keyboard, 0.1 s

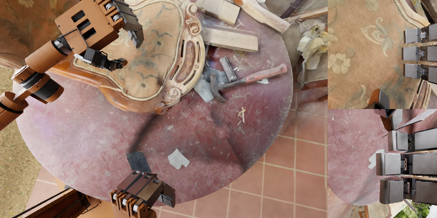R -35 501 -133, 45 86 23, -64 49 -59, 0, tips -141 -62 119, -109 -70 104, -70 -81 96, -52 -108 84. L -133 451 305, 7 100 4, 21 -5 98, 61, tips -132 58 130, -154 125 129, -129 152 129, -104 177 117. Camera 565, 1 98 21, 100 -1 0

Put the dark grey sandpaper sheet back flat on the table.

R> f3 s1 L> x1
